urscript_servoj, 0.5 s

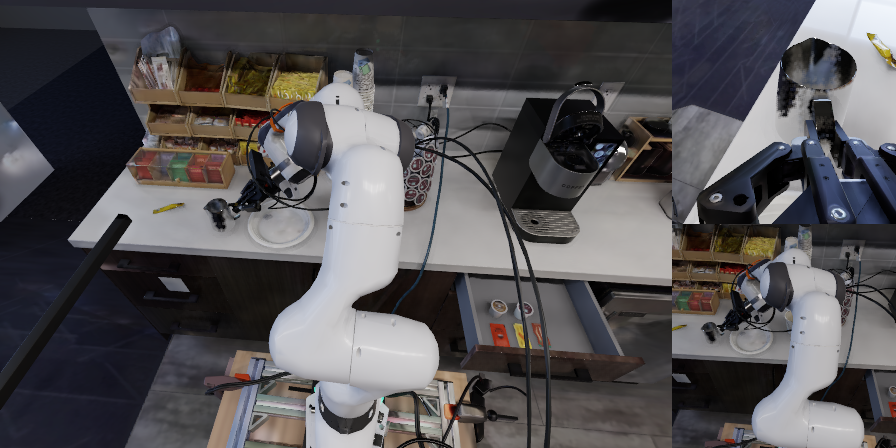R joints -1 41 26 -105 54 127 47, 510 409 94, -31 79 -53, 93 38 2, 15. Camera -204 2 852, 67 8 -74, 12 -99 0
servoj([-0.0100, 0.7167, 0.4529, -1.8268, 0.9372, 2.2106, 0.8120])
rq_move(211)

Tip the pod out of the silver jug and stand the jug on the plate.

servoj([-0.1474, 0.4632, 0.4488, -2.0764, 0.9545, 2.1590, 0.7964])
rq_move(255)
